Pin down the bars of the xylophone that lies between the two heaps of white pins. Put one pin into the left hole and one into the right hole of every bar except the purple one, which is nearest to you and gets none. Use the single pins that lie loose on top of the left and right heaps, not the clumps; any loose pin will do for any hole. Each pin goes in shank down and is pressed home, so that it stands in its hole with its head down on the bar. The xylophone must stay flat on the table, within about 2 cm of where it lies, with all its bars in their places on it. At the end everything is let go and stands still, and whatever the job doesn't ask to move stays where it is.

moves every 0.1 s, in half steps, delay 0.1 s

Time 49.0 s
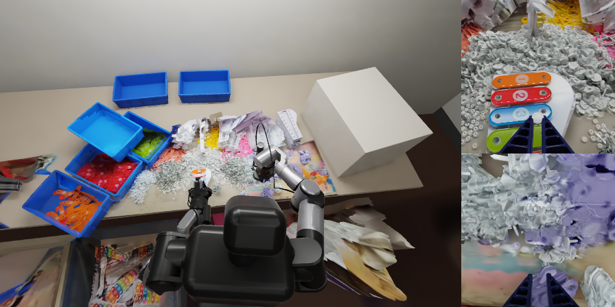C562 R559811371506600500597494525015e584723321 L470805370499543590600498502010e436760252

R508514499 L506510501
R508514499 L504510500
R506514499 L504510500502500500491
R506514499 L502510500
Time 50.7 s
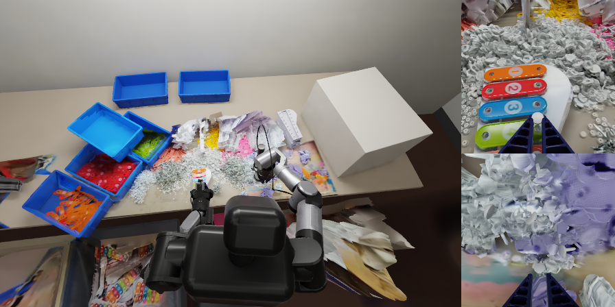C562 R561816371507600500597494525015e582725320 L471809370499542591600500501010e437761253

R502510498 L500510496
R504510498 L500510498
R502512500 L502508500
R502510500 L502506500e493498509
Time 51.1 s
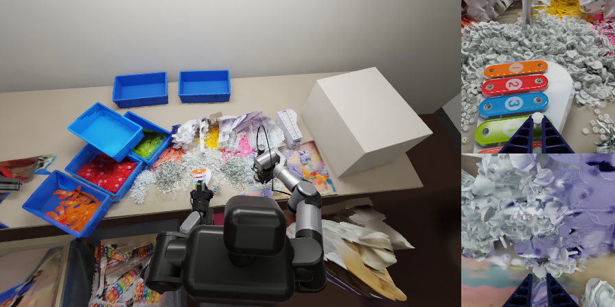C562 R561818371506600500597494525015e581725320 L471811369499542591600500501010e437761253

R502508498 L502506502e491498511
R504510498 L502508502
R502506498500500498484 L502510500
R502502500500500498484 L502510500
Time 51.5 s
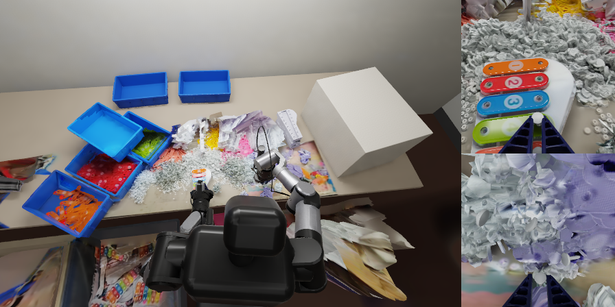C562 R561819371506600500597494525013e580726320 L471812370499542591600500502010e436761255

R500500500500500500491 L502504500
R500500500498500500491
R500500500498500500491
hold
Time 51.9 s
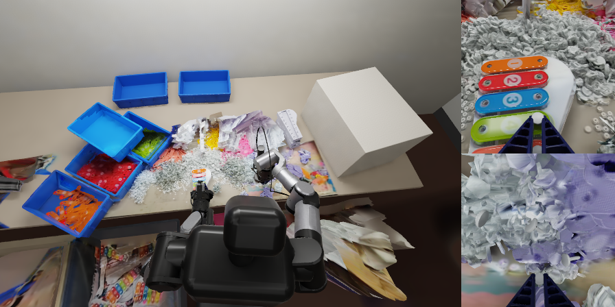C562 R561819371507600500597493525010e579726320 L471813370499542591600500501010e437761255

hold
hold
R500490500 L502502500500500500514
R498480500 L502502500500500500506
R492468501 L500490500
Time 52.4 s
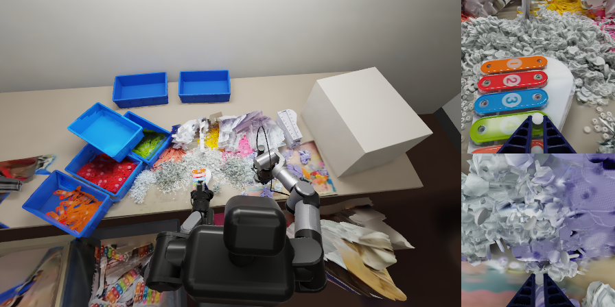C562 R561818371507600499597493524010e580725320 L471813370499542591600500501015e437761255

R484462500502498502491 L500478502
R470456498507494507491 L502482502500502500491
R460454495511492509491 L502494500500502500491
R449458492512490514491 L500508500
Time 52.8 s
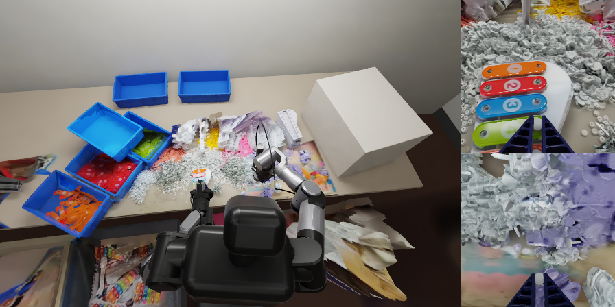C562 R557810371504600503597495526010e586723320 L471811370499542591600499501007e436761255

R443462491514488516491 L500516500
R443470491518486516491 L500514500
R441474491518486516491 L500504502
R439478489516486516491 L496488500
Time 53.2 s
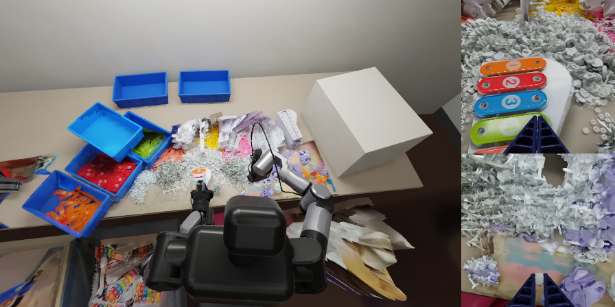C562 R546803369493599514594502533010e594723317 L471812370500542591600500501003e436761255

R435478490518488516491 L494472499
R433482490518488516491e510524481 L476454501493502507510e451484520
R431484488518488516491e504528482 L462446499484504514510e433474534
R427486485518488516491 L459446505480506518506
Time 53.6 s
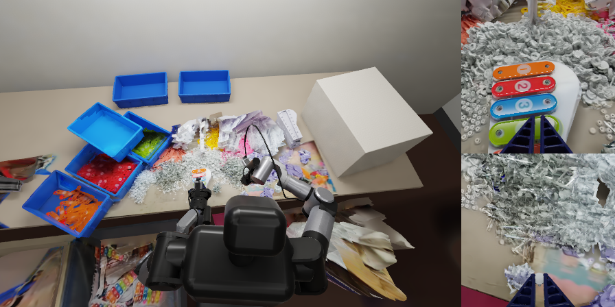C562 R533799367480594526591508542010e597726314 L467807369498547588600503500010e430758257

R425488487518488514491 L457458507476508519500
R455494491511492507491 L473472509486504512500
R455496489511492507491 L471476509487504510500
R441494491517492512491 L456486499476508515500
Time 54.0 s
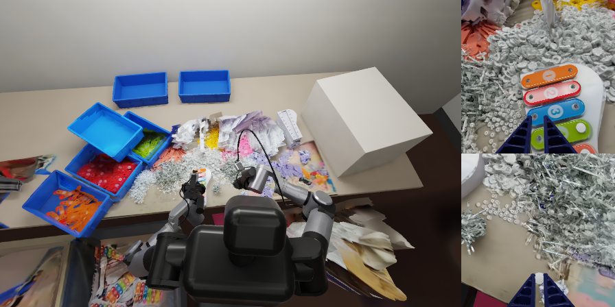C562 R521797365470589535587510548010e596730311 L460801370496560580599514495013e419753267

R453498486511492509491 L463478510488506513500
R457500489511494507491 L465482506484508512500
R439496491517492510491 L450488500474510517500
R453500486511492507491 L458482511488506513500
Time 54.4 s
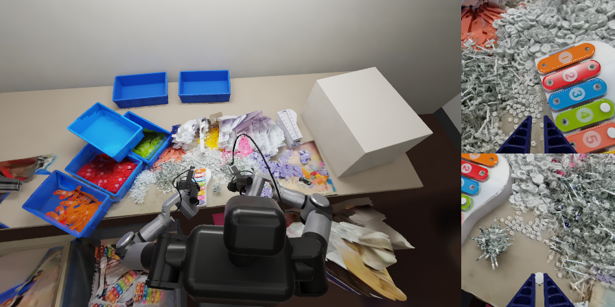C562 R510796364462582543584510554010e595734309 L451799369494572569596522485013e412746274

R457502491511494507491e484528484 L457490507485506510500
R441502491519492510491 L442496499472510515500
R427504483520490515491 L426488511474512517500
R431508484519490512491 L429496508472514515500
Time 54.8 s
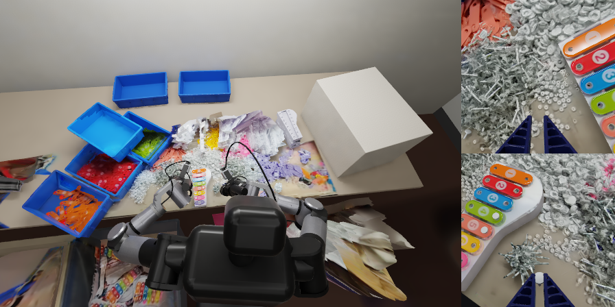C562 R499796362454573550580509560010e591741306 L441798369492582556593527474013e406737282

R437510484519492510491 L425500507470512515500
R441512487521492511491 L427504507470514515500
R449516488519492510491 L429508506472514513500e500476534
R455518491517494510491 L429512502471514511500e508484535
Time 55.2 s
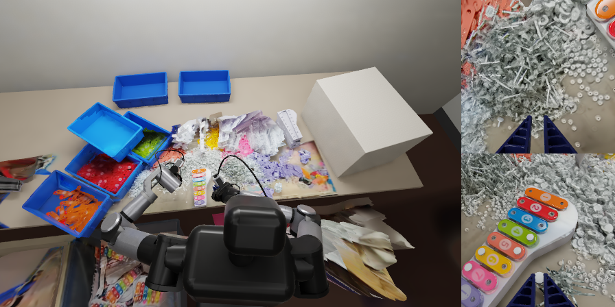C562 R485797359444560558575506566010e585748300 L427799369489592537585528456013e403729290

R461518491515496508491 L433516502469514510500
R465518490513496506491 L437518505469514508500
R473518493511498505491 L443526501469514506500
R476518495510498503491 L445528501469514506500
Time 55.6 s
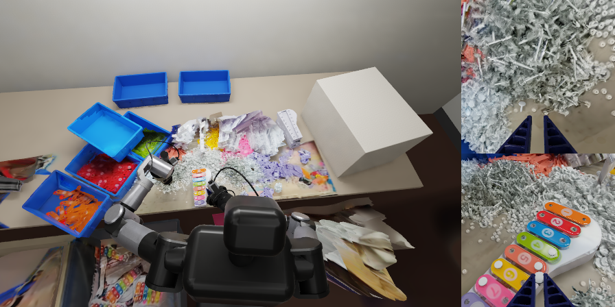C562 R477800358439549562572503569010e581753293 L414803369486598517577521440013e406726299

R480518496508498503491 L454532498471512505500
R484516498506498503491 L462532499477510503500
R494514499 L476522499486504502500
R494510499 L484520500492502501500
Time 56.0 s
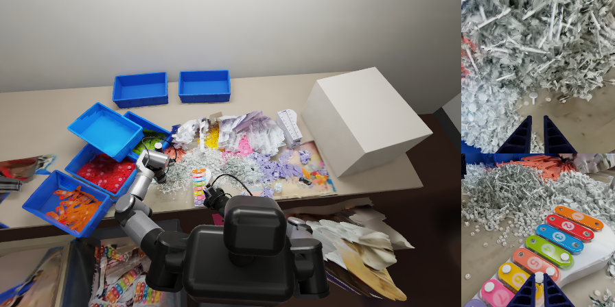C562 R473803357436544564571501570010e577756289 L406809369485599499570511429013e414726308

R492510499502500500491 L486524500494504501500
R494508499 L488518499
R496510502 L492514501496500500500
R496508502 L492516501
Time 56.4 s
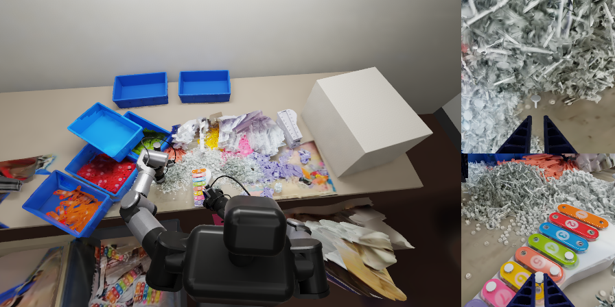C562 R472804356436543564571501571010e576757288 L404813369485599496569508428013e418726311

R498508502 L494514501
R498508502 L496512500
R498508502e499496510 L498510502
R500508502e501494512 L496510500
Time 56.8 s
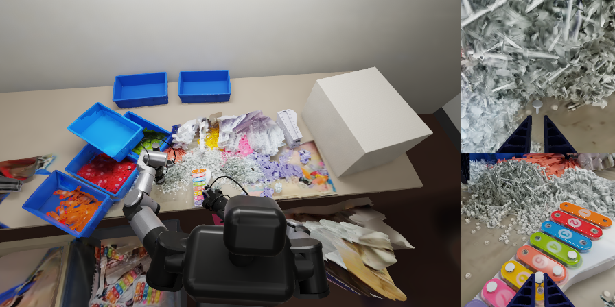C562 R471806356436543564571501570010e575757288 L403816369485599495569507428013e420727313

R500506502 L496510500
R500508502 L498512500
R500504502 L500506500
L498502502
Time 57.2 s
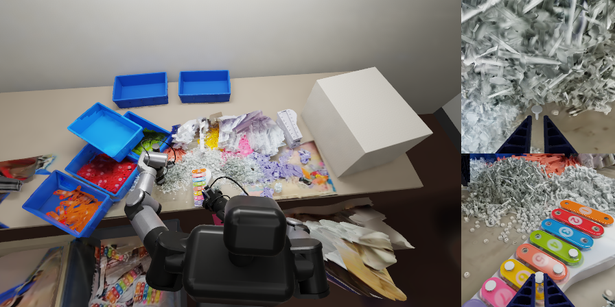C562 R471807356436543564571501570010e575757289 L403818369485599495569507428013e421727314

hold
hold
hold
hold
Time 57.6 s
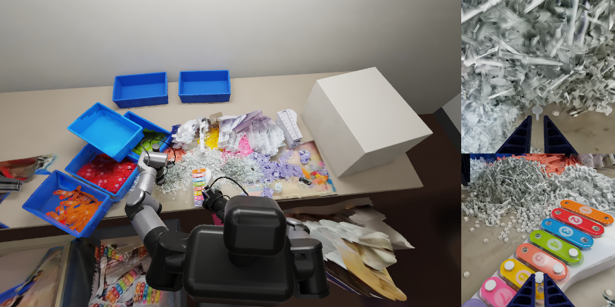C562 R471807356436543564571500570010e575757289 L402818369485599495569507428013e422728314

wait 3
R500502500 L500504498
R500504498 L498508498
R502504496 L498510498
R502506496 L496510498
R502506496 L498510500
R502506498 L498508500
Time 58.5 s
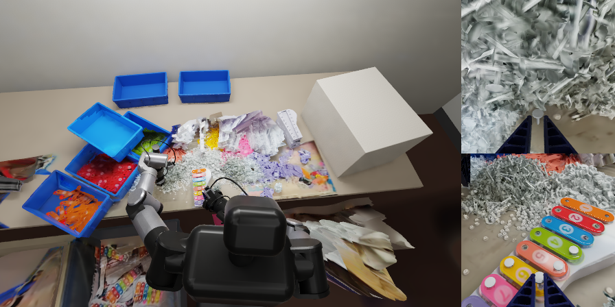C562 R471808356436543564571500571010e575757288 L402820369485599495569507428013e423728314

R500506500 L500508498
R500508502 L498510500
R498510502 L498506500500500502486
R498512502 L500500498500500502486
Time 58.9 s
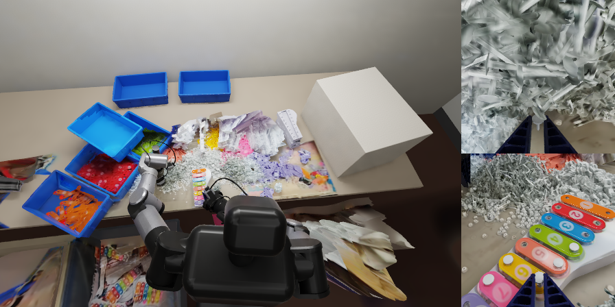C562 R471810356436543564571500571010e574757288 L401822369484599495569507428012e424729315

R498512500e499496510 L502500498500500500491
R502512500e499496510 L498500498500500500491
R502508502 L496500500500498500491
hold
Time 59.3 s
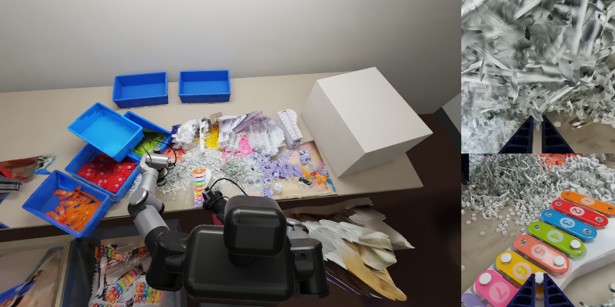C562 R471812356436543564571500570010e573757289 L402822369484599495568507427010e424729315

hold
hold
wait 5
R500500500502500500514 L502488500
R500500500502500500506 L502476500
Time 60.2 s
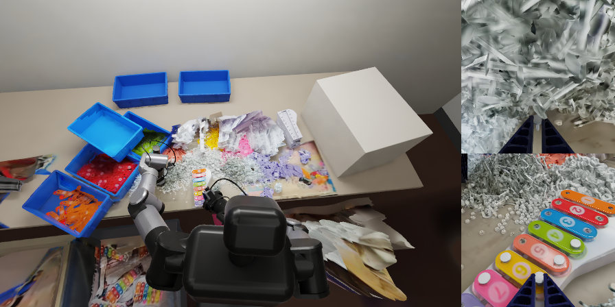C562 R471812356436543564571500571011e573757289 L402822369484599495569507428010e423728315

R502490496 L502464498
R502478496 L508460499502500500491
R500482498502498500490 L522452503510498497491
R498492498502498500491 L532446504519494494491
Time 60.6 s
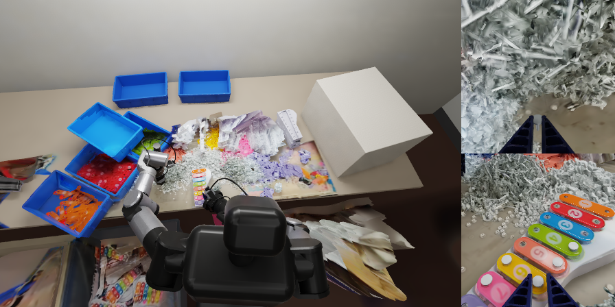C562 R471810356437543564571500570012e574757289 L404814369485599497570508429010e418727311

R500508500 L536454504523494493491
R498516500 L538466503525494493491
R500514498e497498506 L538474503525494493491
R502506498e501496510 L538474503525494493491
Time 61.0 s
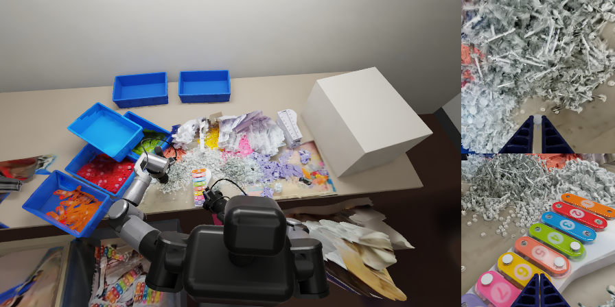C562 R471811356436543564571500571004e574757289 L412805371490599513575516435010e408726301

R506486503 L540476503525494491491
R512470503 L542480503523494491491
R527454507499498490512 L542484501523492491491
R543452509498496482512 L542484503523494491491
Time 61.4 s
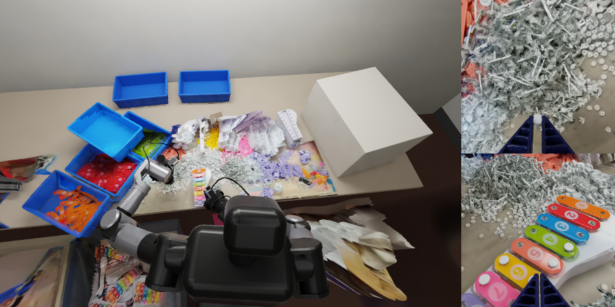C562 R474808357437545564571500570006e577754293 L421801372495595531580522444010e403726292

R527462509503496488507 L526492499513498493491
R532474506500494482500 L528492501515496494491
R555478509496490467500 L538490505521492490491
R537474514503492478500 L532496498513496492491
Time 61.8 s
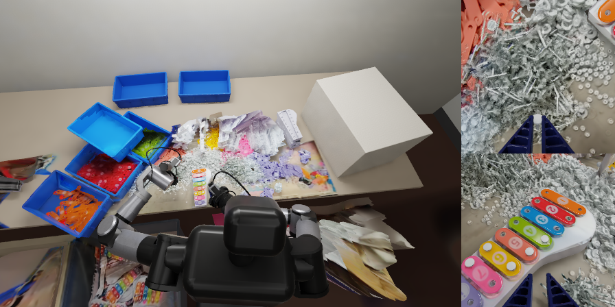C562 R483803358443556560568491573015e584746302 L428798373499590544583525451010e401728286

R535478512502492482500 L531496498513496492491
R557486509495490471500 L540492505519494490491
R544482517500494480500 L532498498513498492491
R539486513500492482500e514468518 L530498500511498491491e511528475
